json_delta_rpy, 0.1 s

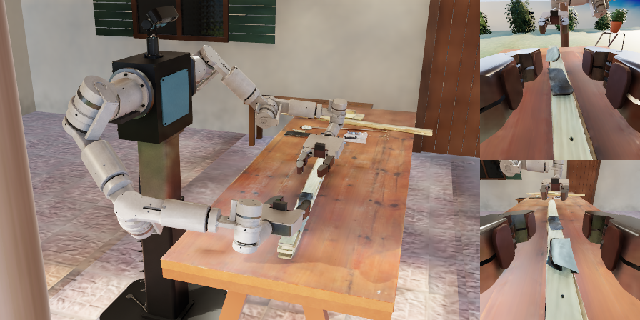R 569 -114 150, 4 99 -15, 100 -5 -3, 82. L 551 206 146, -4 -98 -17, -100 5 -3, 72. Camera 945 -1676 888, -32 88 -34, 94 34 0

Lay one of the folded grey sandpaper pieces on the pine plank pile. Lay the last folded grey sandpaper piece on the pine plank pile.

{"right": {"grip": 0.81}}
